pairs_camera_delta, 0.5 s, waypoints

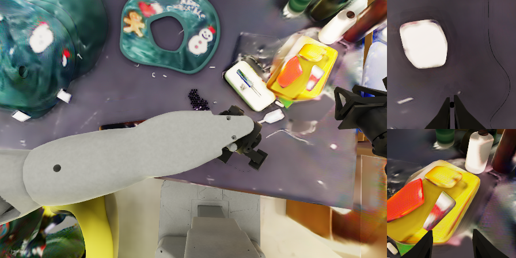R 364 -90 464, -4 -75 67, 100 -6 -1, 39. L 77 32 541, 1 15 99, -58 80 -11, 5. Camera 583, -3 -12 -99

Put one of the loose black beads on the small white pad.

R: position x=+0 y=+0 z=+0 rotation rx=-0.1 ry=-0.1 rz=+0.1 grip=+2 | L: position x=+52 y=+13 z=-9 rotation rx=+1.2 ry=+0.9 rz=+1.2 grip=-5
